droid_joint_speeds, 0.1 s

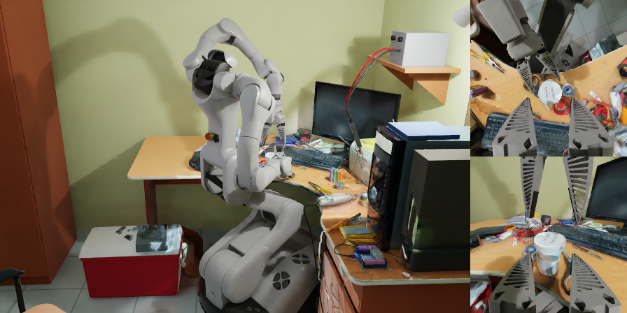R joints -115 -16 -18 -122 -6 -15 31, 133 91 62, 56 76 -34, 81 -59 1, 96. L joints -49 27 147 -120 -26 3 -46, 151 119 156, 2 1 -100, -49 87 0, 101. Base. Camera -1291 -1383 848, 58 74 -34, 78 -62 0

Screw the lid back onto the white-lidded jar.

[-0.16, -0.09, 0.14, -0.15, 0.07, 0.03, 0.05, 0.19, 0.00, 0.00, 0.00, 0.00, 0.00, 0.00, 0.00, 0.15, 0.000, 0.000, 0.00]
